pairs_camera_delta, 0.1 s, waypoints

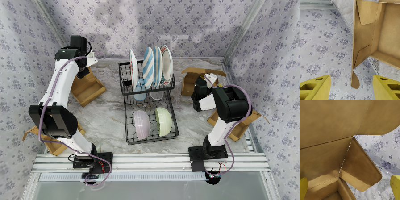R 377 -112 913, 67 -54 50, 74 53 -42, 91. L -378 -159 776, -49 0 87, 55 77 31, 45. Camera 852, -1 -50 -86

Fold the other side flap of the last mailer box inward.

R: position x=-1 y=-2 z=+3 rotation rx=+4.7 ry=-12.6 rz=-7.8 grip=+1 | L: position x=+0 y=+0 z=+0 rotation rx=-0.6 ry=+0.1 rz=+0.3
